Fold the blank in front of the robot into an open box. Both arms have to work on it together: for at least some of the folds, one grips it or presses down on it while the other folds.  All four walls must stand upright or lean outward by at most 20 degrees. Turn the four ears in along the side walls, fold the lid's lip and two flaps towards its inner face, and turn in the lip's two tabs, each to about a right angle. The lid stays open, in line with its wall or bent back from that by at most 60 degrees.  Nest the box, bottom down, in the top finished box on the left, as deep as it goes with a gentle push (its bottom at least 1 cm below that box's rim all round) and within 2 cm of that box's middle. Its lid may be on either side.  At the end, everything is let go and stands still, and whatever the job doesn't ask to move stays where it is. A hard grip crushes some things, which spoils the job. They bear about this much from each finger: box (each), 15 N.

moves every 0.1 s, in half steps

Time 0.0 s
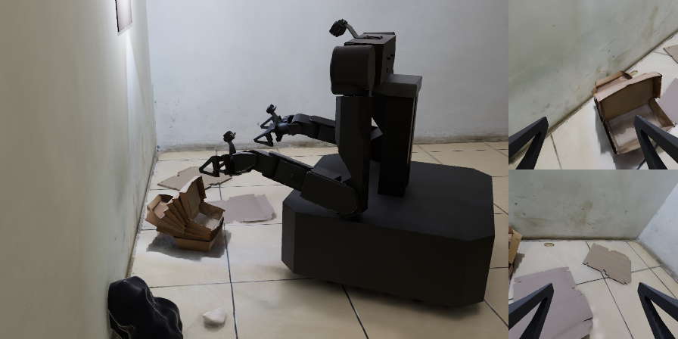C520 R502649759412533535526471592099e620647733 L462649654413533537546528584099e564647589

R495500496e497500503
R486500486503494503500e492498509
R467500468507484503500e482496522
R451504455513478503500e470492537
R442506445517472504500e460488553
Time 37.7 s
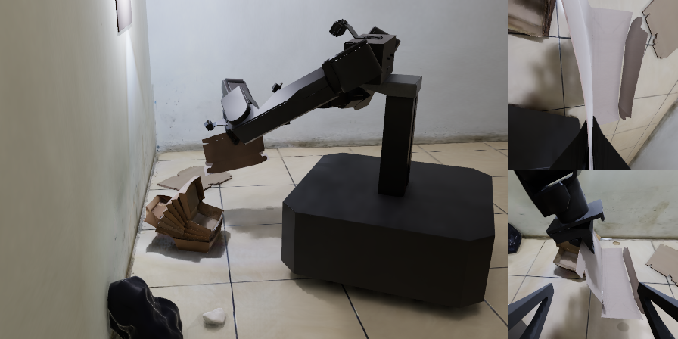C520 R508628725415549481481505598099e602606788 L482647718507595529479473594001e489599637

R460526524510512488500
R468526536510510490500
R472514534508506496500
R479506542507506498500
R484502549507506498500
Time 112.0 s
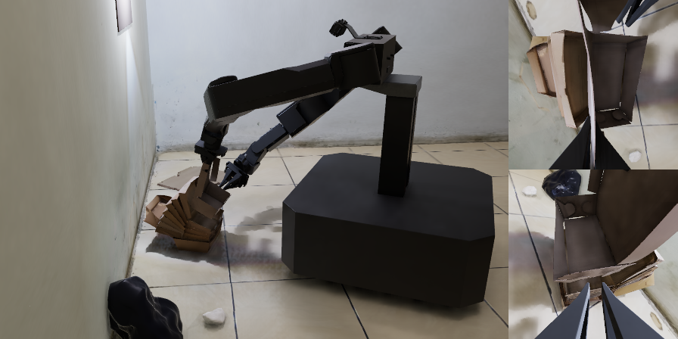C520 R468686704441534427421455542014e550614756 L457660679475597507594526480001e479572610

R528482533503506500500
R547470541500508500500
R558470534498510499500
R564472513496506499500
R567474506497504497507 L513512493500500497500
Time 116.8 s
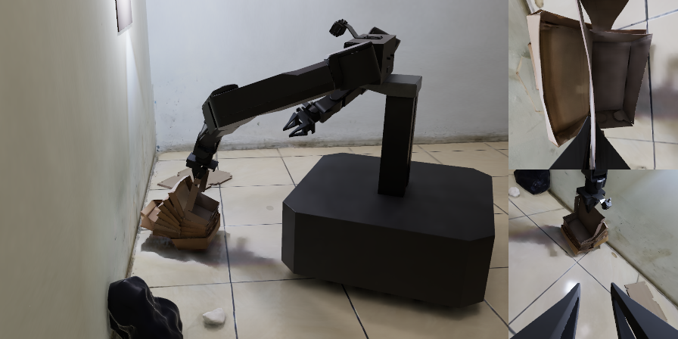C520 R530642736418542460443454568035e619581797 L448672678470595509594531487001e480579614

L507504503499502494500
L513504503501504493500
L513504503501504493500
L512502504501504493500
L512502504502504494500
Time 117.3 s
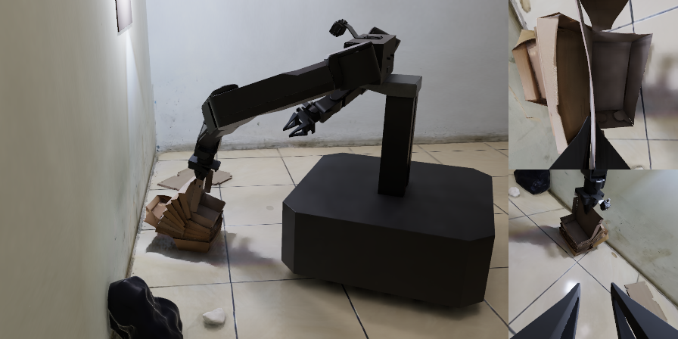C520 R530642736418542460443454568035e619581797 L451673678477597510596524484001e480579614

L511502506501504496500
L509502502
L503500503
hold
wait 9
L507498503501504498500
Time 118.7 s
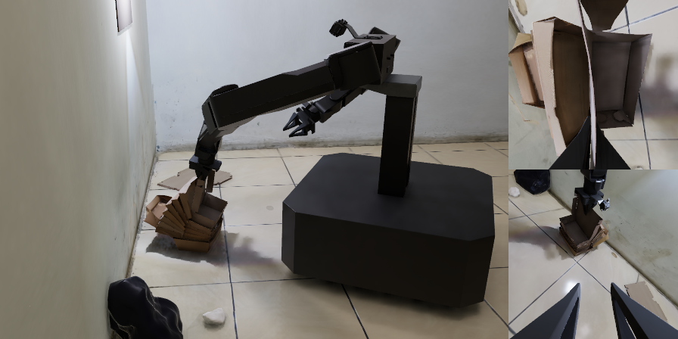C520 R530642736418542460443454568035e619581797 L453674679479597511596523482001e480579615

L513496506
L504498498499500502500
L498502496498498506500
L493504492498498506500
L495508493497498503500
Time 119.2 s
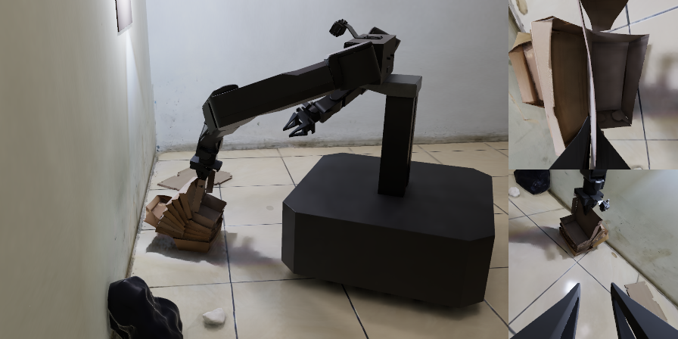C520 R530642736418542460443454568035e619581797 L453674678478597510596524483001e480579615

L489510494499498504500
L490506497
L493504497
L494500498500502503500
L494500498
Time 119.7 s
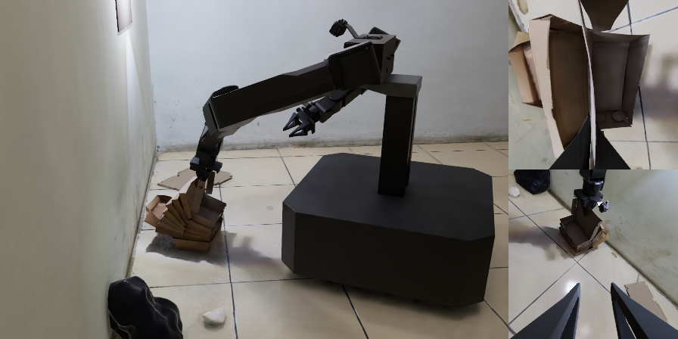C520 R530642736418542460443454568035e619581797 L453675679477597510595525484001e480580615

L494500498
L495500496
L493500497
L495500496
L495500496
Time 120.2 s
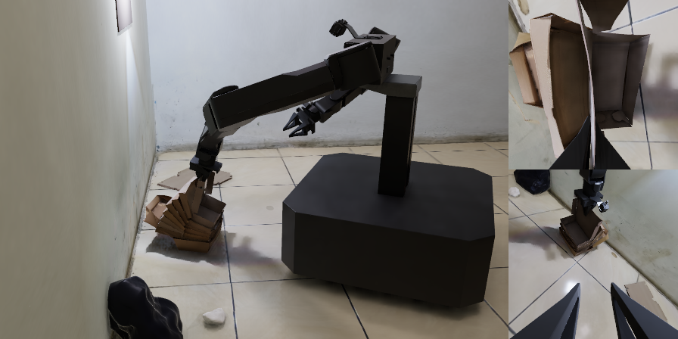C520 R530642736418542460443454568035e619581797 L452675679476596510595526483001e480580615

L497500497
L498500496
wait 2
L501502498
L503506500
L478506498497496503500
L453504498497490507500
L466504504498494499500
L497506507500502490500
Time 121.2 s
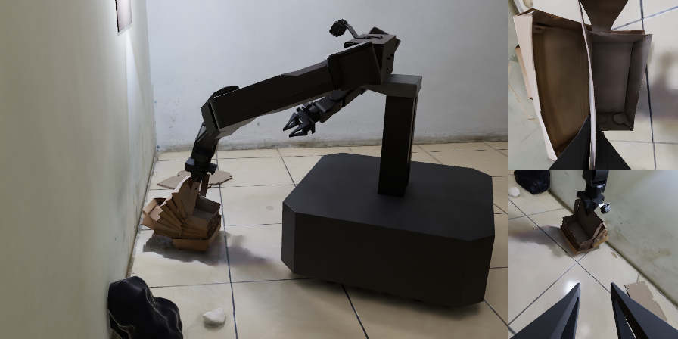C520 R530642736418542460443454568035e619581797 L448676679476597509595525484001e480581618

L507504503502502488500
L510502503500502490500
L506500502499500494521
L499498504501498498521
L501498506503498500513
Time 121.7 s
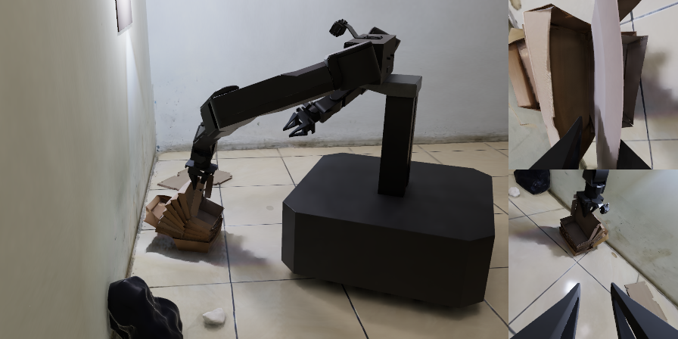C520 R530642736418542460443454568035e619581797 L449677678481598509596521482020e480581618

L502496507
L505498507
L503498505
L510486529503504500500
L517474549504508501500
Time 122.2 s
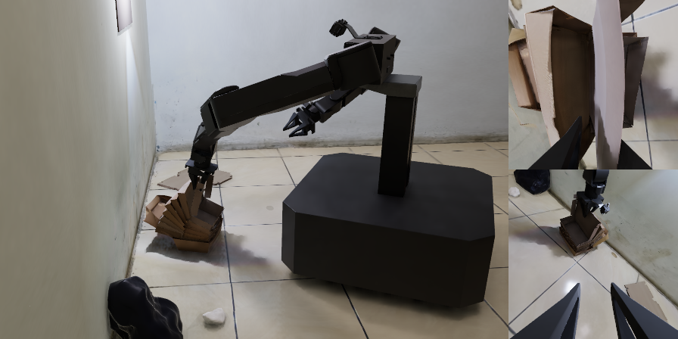C520 R530642736418542460443454568035e619581797 L450677679481598509596520482021e480581619

L519476549504508501500
L510474516498500499500
L492472481494492501500
L483470471495490503500e498490468
L484472466496488502500e498492465
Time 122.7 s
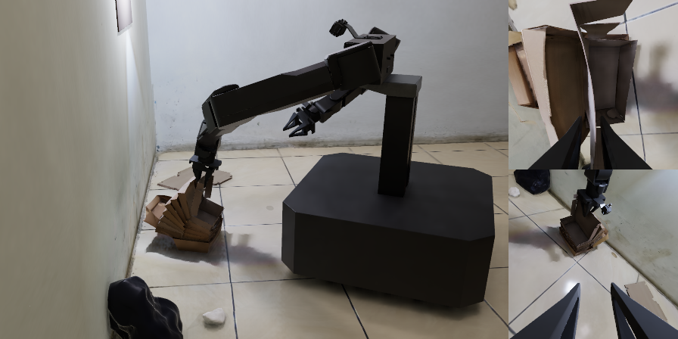C520 R530642736418542460443454568035e619581797 L452674679481598504597519484021e480580618

L490482484500492500500
L501480498510500498500
L502474504520504498500
L497474503518504499500
L490482502512502502500
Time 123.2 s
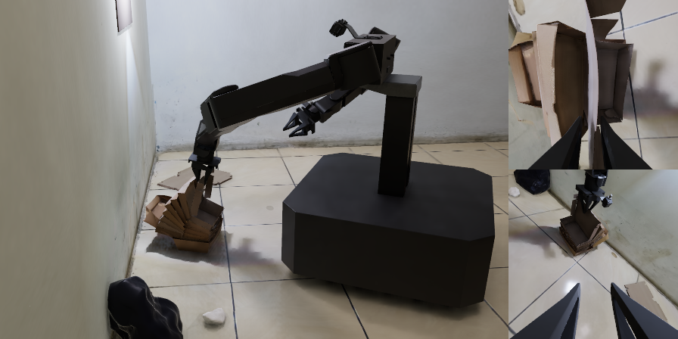C520 R530642736418542460443454568035e619581797 L453671678484598513597518486021e480579612

L493484515510504503500
L496486515509504502500
L497488510
L495490503
L493492502
L493492502
L493492502
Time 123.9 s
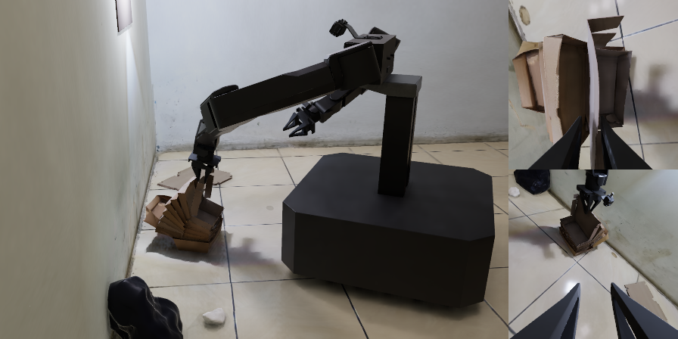C520 R530642736418542460443454568035e619581797 L453670680484597517597519485021e480579612

L493492502
L494492501
L496494502
L497494500
L497494500
L496496499
L494498498
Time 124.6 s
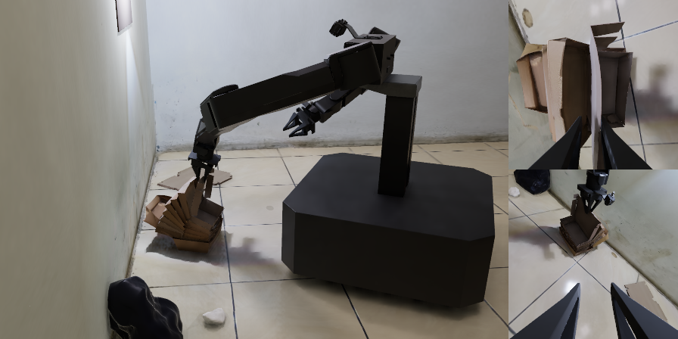C520 R530642736418542460443454568035e619581797 L453669681483597518597519485021e480578612

L495498496
L497500497
hold
hold
hold
L530500504501506498500
